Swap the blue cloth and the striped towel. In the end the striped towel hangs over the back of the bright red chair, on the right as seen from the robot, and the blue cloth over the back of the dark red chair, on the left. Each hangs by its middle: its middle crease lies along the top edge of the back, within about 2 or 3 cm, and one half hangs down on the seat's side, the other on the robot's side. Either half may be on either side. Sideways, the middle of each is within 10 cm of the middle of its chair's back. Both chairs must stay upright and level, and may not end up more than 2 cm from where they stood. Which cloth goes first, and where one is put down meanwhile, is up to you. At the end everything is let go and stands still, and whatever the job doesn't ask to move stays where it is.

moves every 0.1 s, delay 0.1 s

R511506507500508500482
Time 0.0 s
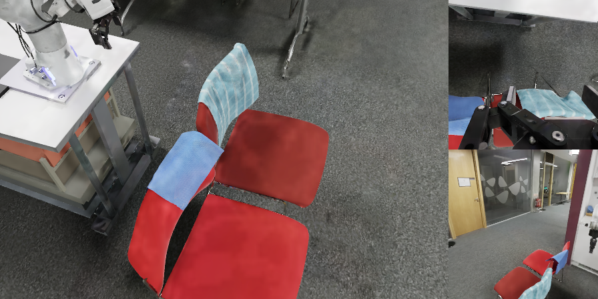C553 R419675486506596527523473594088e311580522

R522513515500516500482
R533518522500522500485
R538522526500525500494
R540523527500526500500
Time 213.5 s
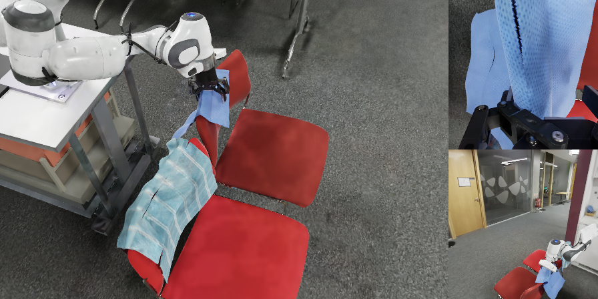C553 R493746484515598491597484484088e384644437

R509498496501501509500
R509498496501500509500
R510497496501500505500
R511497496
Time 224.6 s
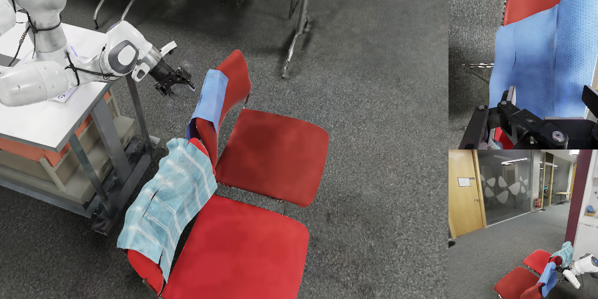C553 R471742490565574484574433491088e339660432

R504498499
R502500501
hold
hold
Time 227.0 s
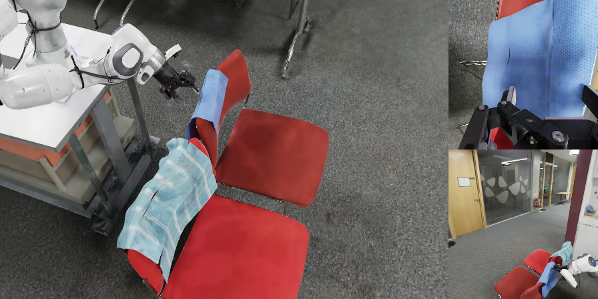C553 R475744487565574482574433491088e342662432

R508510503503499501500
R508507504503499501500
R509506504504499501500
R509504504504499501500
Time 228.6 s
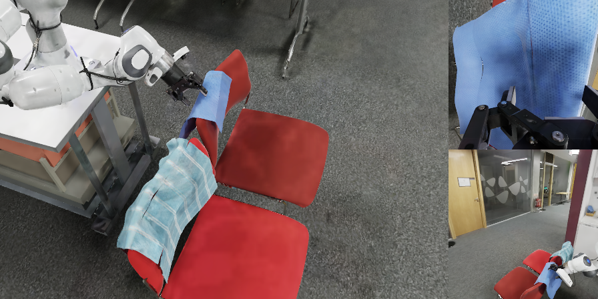C553 R482745486565574482574433492088e350662431

R502506504504500501500e501507501
R502505504503500501500
R501505504503499501500
R501505504
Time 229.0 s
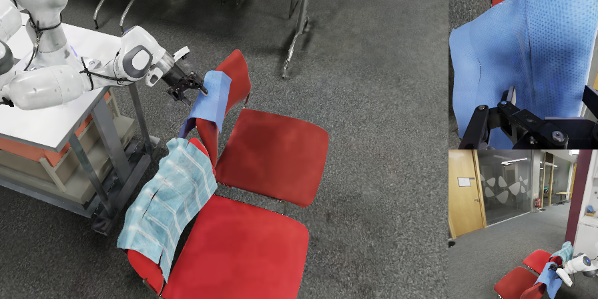C553 R482745487565574482573433490088e350663431

R500505503
R499504502
R499504502
R498504502
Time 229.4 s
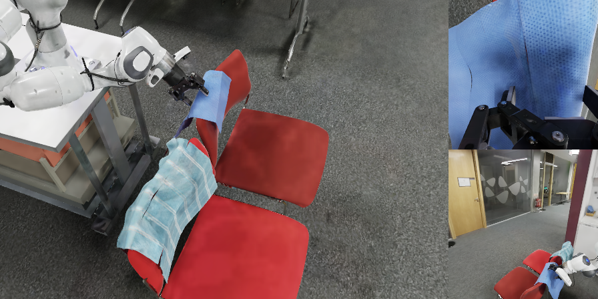C553 R483746487565574484573433489088e350663431

R498504502
R498503502
R498503502
R498503502
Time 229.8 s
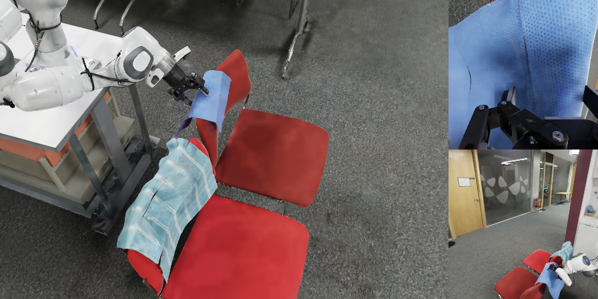C553 R483746487565574484573433489088e350664431

R498503502
R500504502
R502504502
R504505503500500501500
R506505503
R507504503
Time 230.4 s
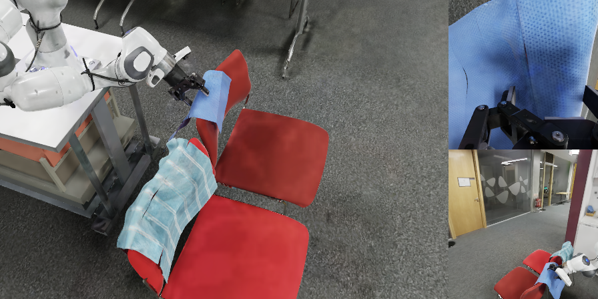C553 R484746487565574484573433489088e351664431

R507503503
R508501502499501501494
R508500502499501501494
R507499501498501501493e512497500
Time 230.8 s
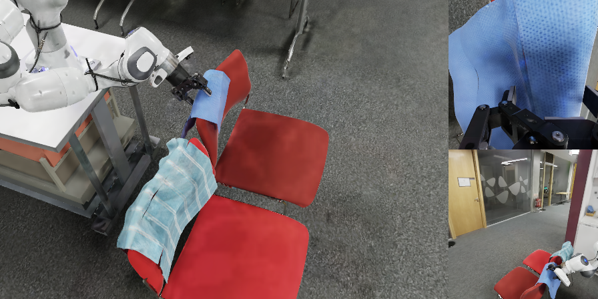C553 R486746488565574485573433488084e353665432

R506499501e512496500
R504498499
R501498498
R500497496
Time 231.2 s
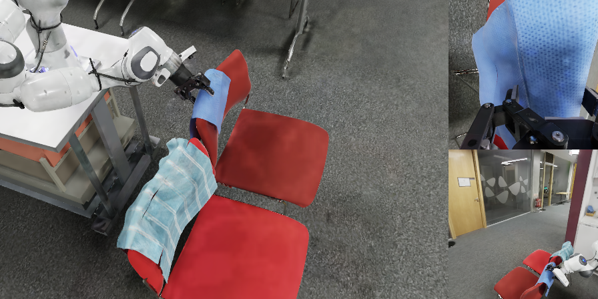C553 R488747489565575485574434489080e356665432

R499496496
R498495495498502500500
R498495495498502500500
R498495495
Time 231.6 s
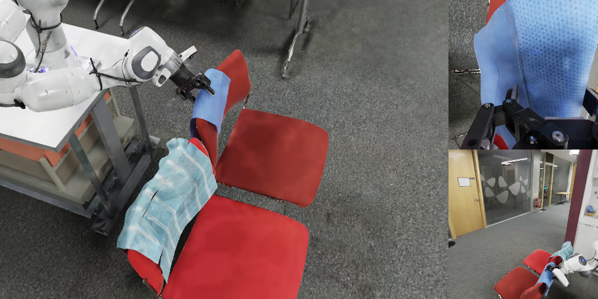C553 R488747489565575485574434489080e356665432

R498495496
R498495498
R499495499
R499495500
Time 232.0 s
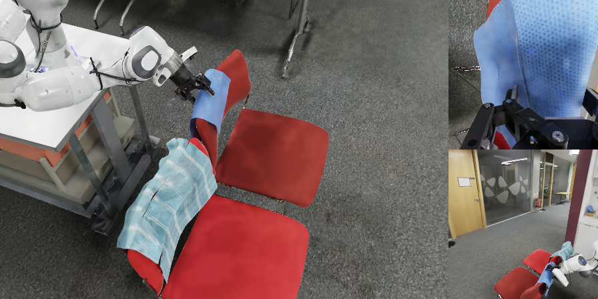C553 R488747488564575483574434489080e356665432

R499496499
R499498499
R498499498
R498499498
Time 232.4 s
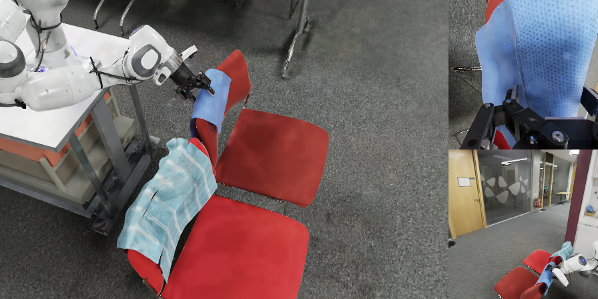C553 R488746489564575483574434489080e356665432

R498499498
hold
hold
hold
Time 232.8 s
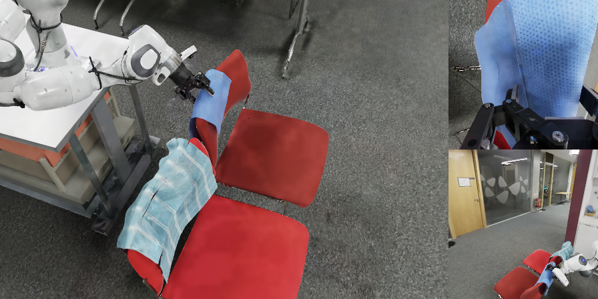C553 R488746488564575483574434489080e356664432

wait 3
R502500501
R503499501
R504498500500500500495
R505497500500500500495
R506497500500500500491
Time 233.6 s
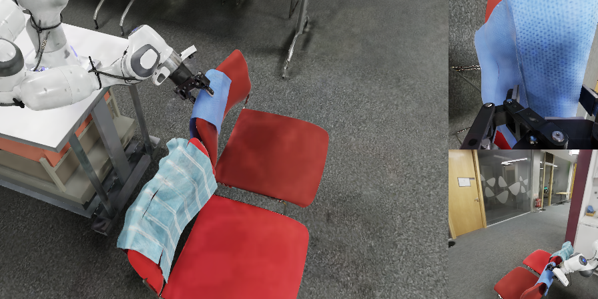C553 R488746488564575483574434489076e356664432

R506497500501500500495
R506498500501500501492
R506498500
R505499500500500501493
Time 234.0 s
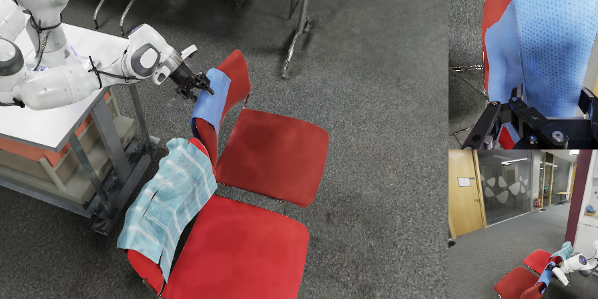C553 R488745488565574483574433489067e356664432

R505500500
R504501500
R504501500
R504501500
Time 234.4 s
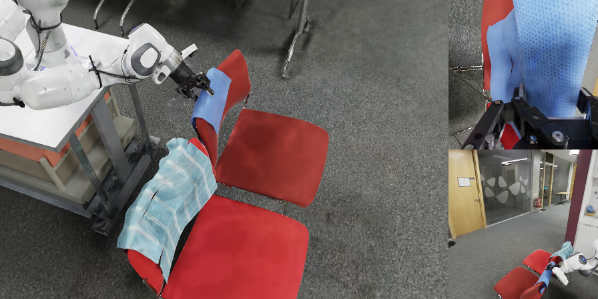C553 R489744488565574483574433488064e356664432

R504501500
R504501500
R504501500
R505501500
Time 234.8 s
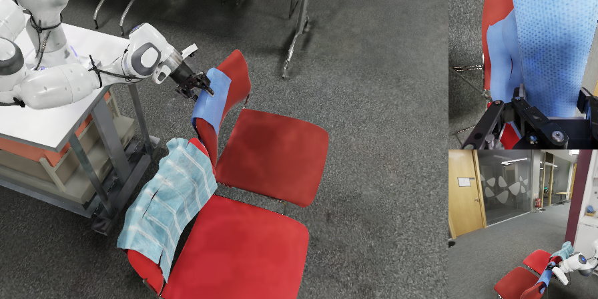C553 R489744488564575483574434488064e356663432

R505501500
R505501500
R505501500
R504500501501500504492
R504498502502500508492
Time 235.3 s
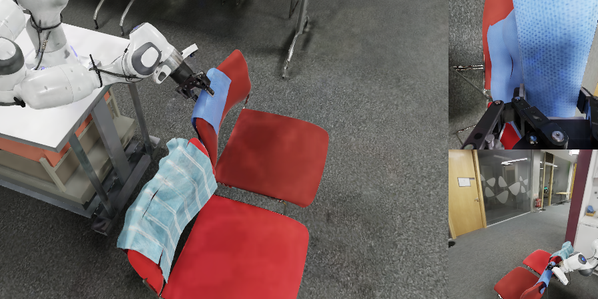C553 R489744488563575483575434488064e357663432

R504497503503501512492
R503497503503500513490
R502498504502500514490e526478501
R501498504502501514490e528475501
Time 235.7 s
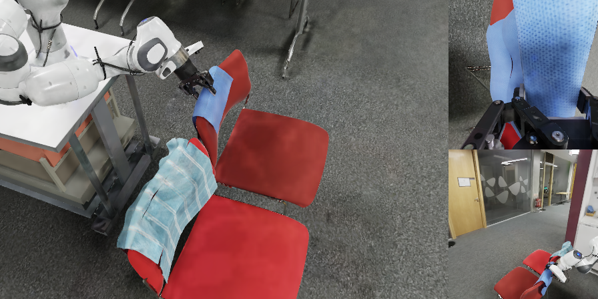C553 R490743490554583485581444484064e362661432

R501499504501501514490
R501499504500501514490
R501500504501502515490
R501501504501502515490e531476507
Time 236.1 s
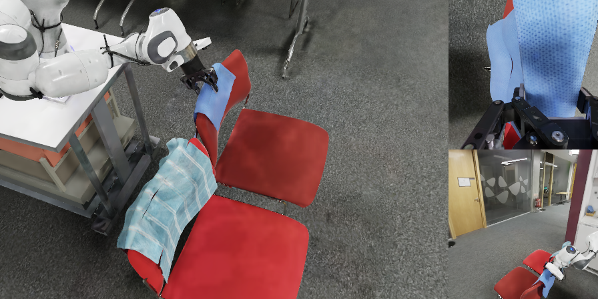C553 R490742493541590487588457481064e370656433

R500502500501501511490e524476506
R501503498500501510490
R501502499501501511490
R501501499501501509490
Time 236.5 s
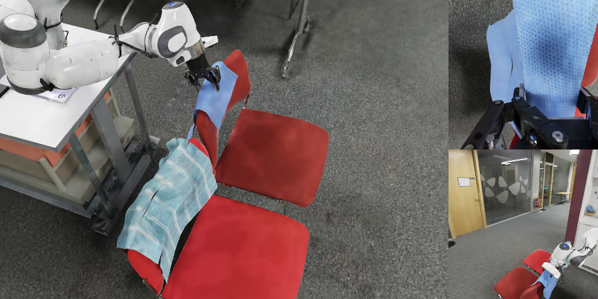C553 R491742495530595488592468478064e378651435

R502501501502502510490e520484508
R503501504503504511490e523485510
R504501504504504509490
R504501503503504506490
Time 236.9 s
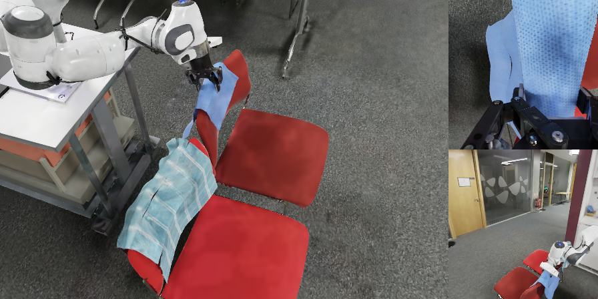C553 R490742495520597488595478479065e383648437

R504501503503503502490
R503500503503503500490
R503500503503503500490
R503500503503503500490
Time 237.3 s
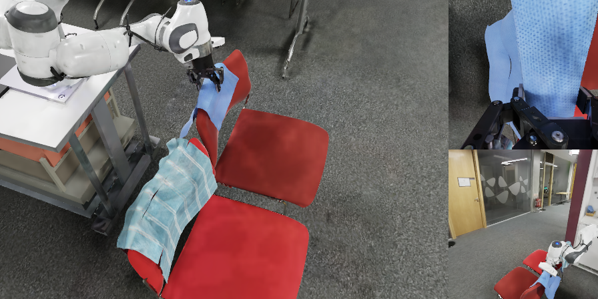C553 R490742496516598488596481478066e385646438

R503500503503503500490
R503500503503503500490
R503500503503503500490
R503502502503503500490
R502503502503502500490
R502504502503502499490
R502506502503502499490e501495501
R503506501503502498490e502494501
R505507501503502498490
R506508500502502497514
R508509500502502496500
R509508500500502492511
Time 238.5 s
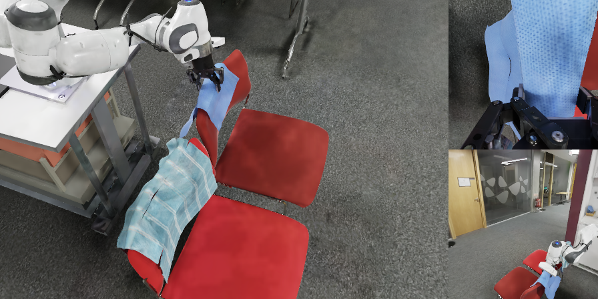C553 R491742496517598489596481477069e386645438

R507508496498501489500
R503505494495500485504
R500502493493499481505
R495499493493498478500
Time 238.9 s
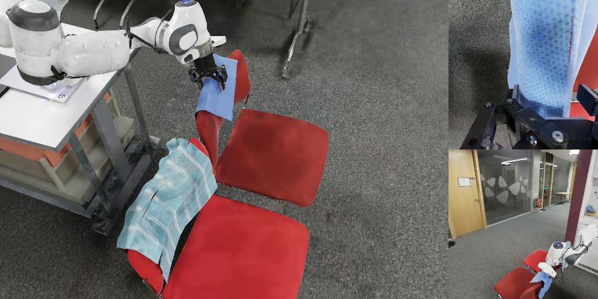C553 R494743497525596489593473476081e385645438

R491496493493498476500e458523484
R488494493493498475500e447545483
R487494495494498475500
R487494499495499476500
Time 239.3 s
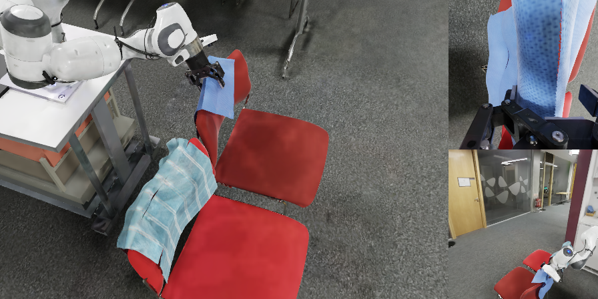C553 R495741496546587481585451482082e379648435

R488493503496499476500
R491494506499500482500
R493494506501501488500
R496494504501502493500
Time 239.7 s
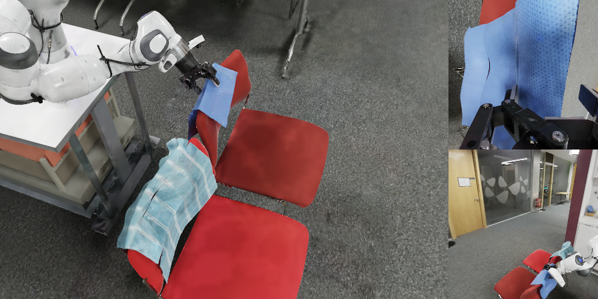C553 R492741496562576479575435486082e366662433

R497493501499501495500
R497494500498501496500
R496495499498500497500
R495496499
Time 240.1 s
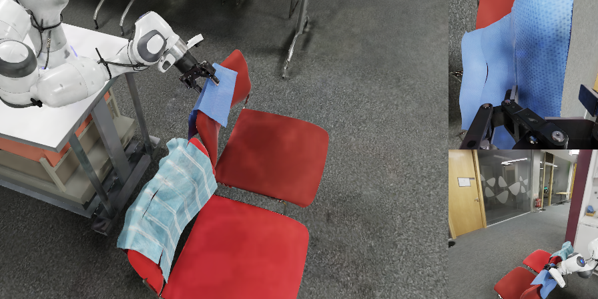C553 R493740496564574479572432484082e364667433

R495499500
R497500500
hold
hold
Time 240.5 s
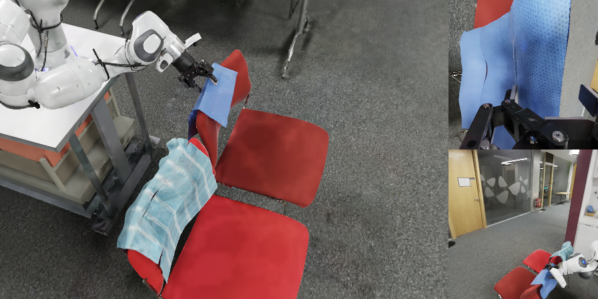C553 R491739496566572478571431484082e361669433

hold
hold
hold
hold
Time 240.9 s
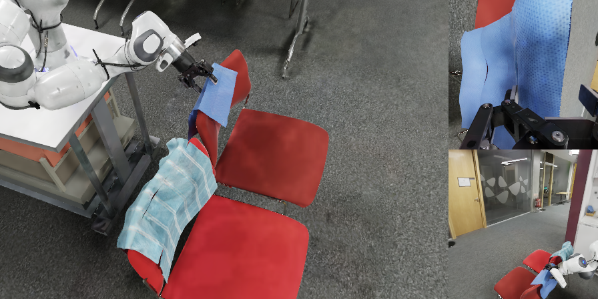C553 R491739496566572479571431485082e361670433

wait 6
R493499500500500502506
R486497501501500504506
R476496504501500504500
R468496507501500503500e481488496
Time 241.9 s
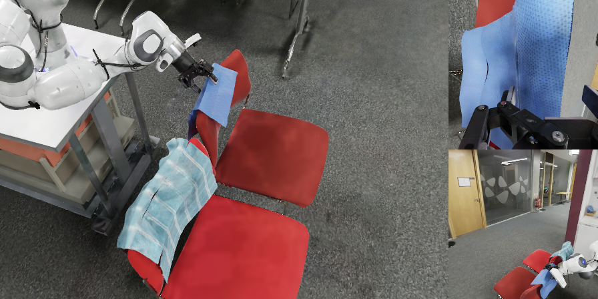C553 R491739496565573478571432485088e360670433

R463498507
R460503506
R467509504
R475512502
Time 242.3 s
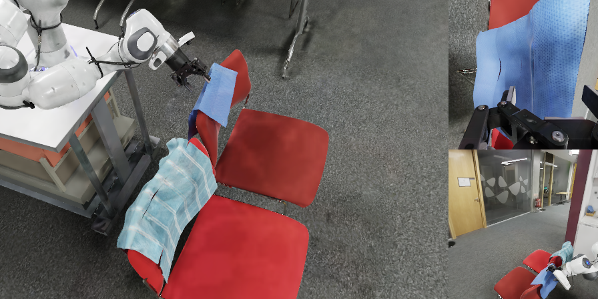C553 R483740499563575479573434485088e356670433

R486512500
R495510499
R501505499
R504502498
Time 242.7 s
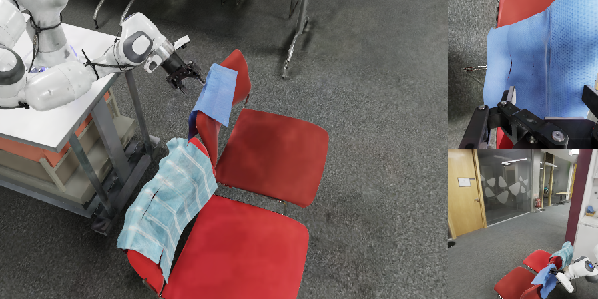C553 R479744499563575479574434486088e354670433

R506500499
R508498499
R509496500
R510495500
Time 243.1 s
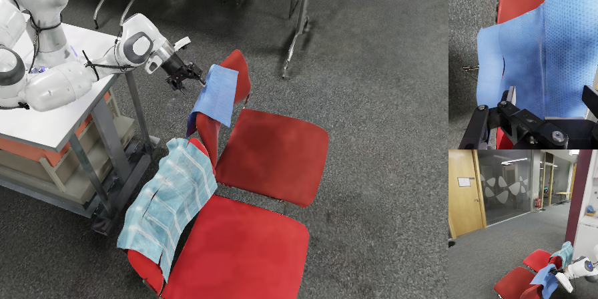C553 R480744498563575478574434486088e354671433

R511497500e509497500
R511499501e510497500
R510502502
R509504502
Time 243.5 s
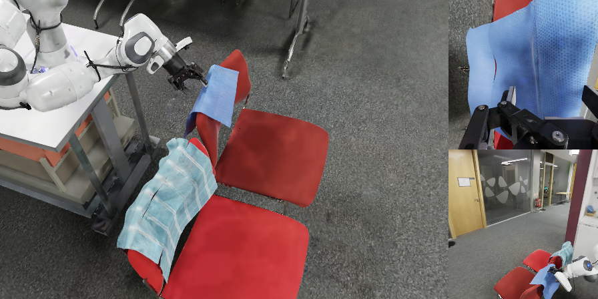C553 R482744497563574477573433486088e355671433

R508505502
R508506502503500500500
R506505503503500500500
R505503504504500500500
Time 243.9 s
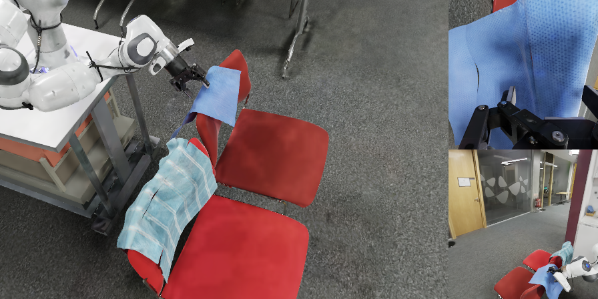C553 R483745496563574477573434486088e356671433

R504502505504500499500
R503502505504500499500
R503502505504500499500
R503502505504500499500
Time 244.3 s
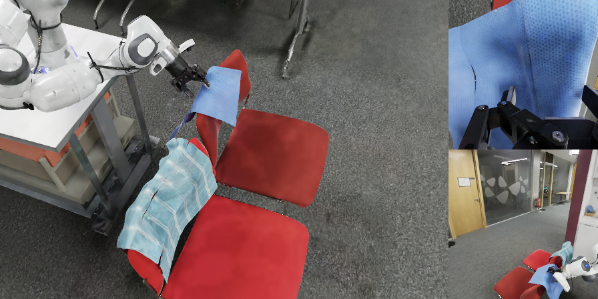C553 R484745496563574477573434486088e357671433

R502502504503500500500
R500502503
R499502502
R499501502
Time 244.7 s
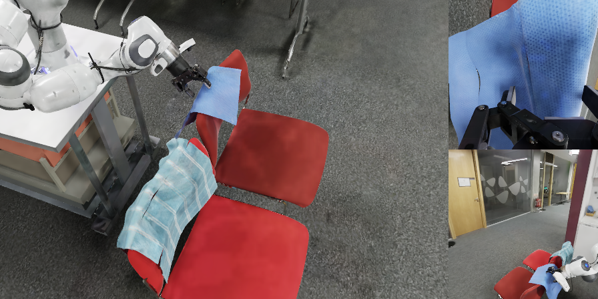C553 R485745497564574479573433485088e357672433

hold
hold
hold
hold
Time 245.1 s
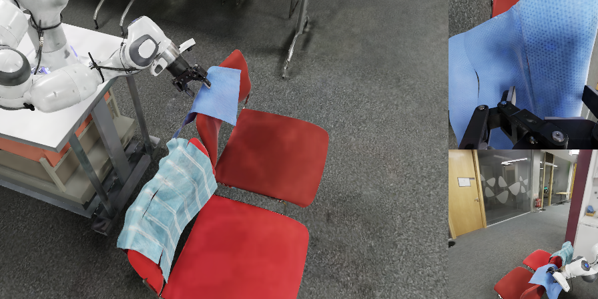C553 R485746497563575479573434484088e357672433

hold
hold
hold
hold
